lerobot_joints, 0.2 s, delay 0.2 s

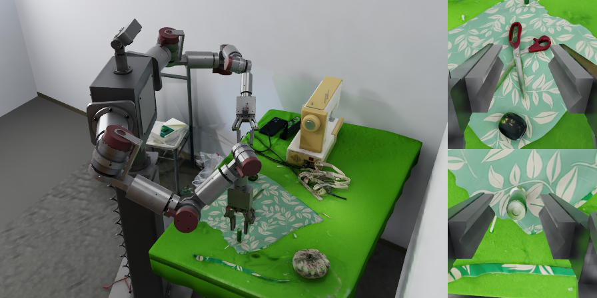R joints 153 -70 -101 -72 31 130 -50, 418 -306 69, 0 1 -100, 97 -26 0, 39. L joints 12 52 -16 -96 -99 44 24, 410 53 215, 4 -79 -61, -100 -1 -5, 40. Camera 490 -1560 1284, -9 82 -56, 99 10 0
{"right_j1.pos": 153.1, "right_j2.pos": -70.5, "right_j3.pos": -101.0, "right_j4.pos": -71.8, "right_j5.pos": 31.2, "right_j6.pos": 130.1, "right_j7.pos": -50.1, "right_grip.pos": 47, "left_j1.pos": 11.9, "left_j2.pos": 52.4, "left_j3.pos": -15.8, "left_j4.pos": -96.2, "left_j5.pos": -99.0, "left_j6.pos": 44.5, "left_j7.pos": 24.2, "left_grip.pos": 48}

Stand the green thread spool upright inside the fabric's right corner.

{"right_j1.pos": 155.7, "right_j2.pos": -68.2, "right_j3.pos": -97.4, "right_j4.pos": -75.8, "right_j5.pos": 33.5, "right_j6.pos": 136.5, "right_j7.pos": -49.2, "right_grip.pos": 49, "left_j1.pos": 12.0, "left_j2.pos": 52.4, "left_j3.pos": -15.6, "left_j4.pos": -96.2, "left_j5.pos": -98.8, "left_j6.pos": 44.5, "left_j7.pos": 23.9, "left_grip.pos": 49}
